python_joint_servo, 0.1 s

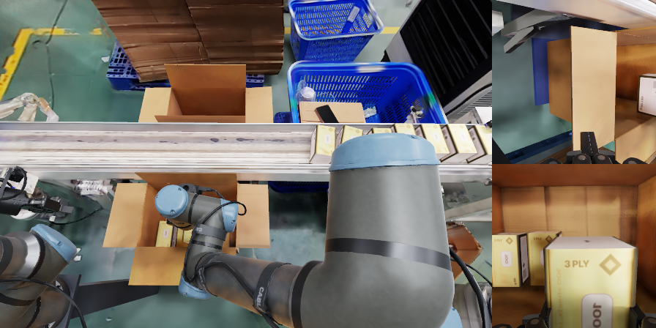R joints -11 -126 -107 -37 91 79, 241 79 -50, 1 0 -100, 1 -100 0, 62. L joints -33 -89 -145 -73 70 64, 271 478 29, 0 -67 -74, 0 -74 67, 0. Camera 99 -99 802, 40 0 -92, 1 -100 0
right.servo_j([-0.191, -2.191, -1.862, -0.646, 1.593, 1.370])
right.gripper.move(0.062)
left.servo_j([-0.573, -1.545, -2.538, -1.272, 1.225, 1.116])
left.gripper.move(0.000)

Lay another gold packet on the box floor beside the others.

right.servo_j([-0.183, -2.360, -1.863, -0.478, 1.593, 1.378])
right.gripper.move(0.044)
